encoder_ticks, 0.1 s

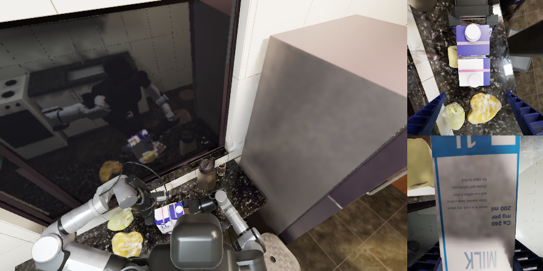R joints -36 -17 24 -80 -102 76 8, 297 120 164, -25 93 -26, -97 -26 0, 75. L joints 62 119 98 -126 125 81 110, 271 206 328, 7 -26 -96, -97 -26 0, 102. Camera -59 -53 1253, 67 0 -74, -1 -100 -2
1634,1858,2320,1143,886,2911,2141,75,2752,3401,3166,611,3468,2970,3301,102

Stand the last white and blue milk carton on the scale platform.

1633,1856,2323,1140,884,2908,2143,103,2752,3401,3166,611,3468,2970,3301,103
